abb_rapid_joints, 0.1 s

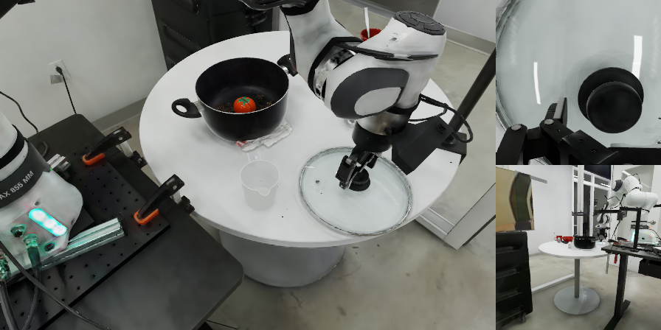R joints -41 47 7 -107 -10 153 -112, 511 -331 45, -2 2 -100, -100 9 2, 88. Camera 59 -467 582, 45 47 -76, 69 -72 -4
MoveAbsJ [-40.7,46.9,7.2,-107.3,-10.0,152.9,-111.6], vmax, fine, tool0;
g_MoveTo 87.8;

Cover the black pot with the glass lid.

MoveAbsJ [-40.2,47.1,6.6,-107.3,-10.3,154.7,-111.7], vmax, fine, tool0;
g_MoveTo 47.9;
